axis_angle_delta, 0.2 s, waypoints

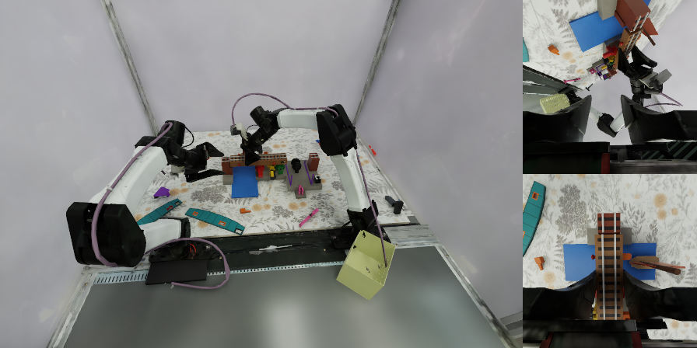R 366 75 97, 1 71 -70, 100 -1 0, 48. L 209 168 208, 47 -52 -71, 86 7 51, 62. Camera -381 67 707, 73 -6 -69, -8 -100 0

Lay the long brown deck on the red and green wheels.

right position: -0.1 0.0 -0.2; rotation: 0.38 0.59 -0.71 0.9; gripper: 0.3
left rotation: 0.36 0.50 -0.79 0.5; gripper: 6.2
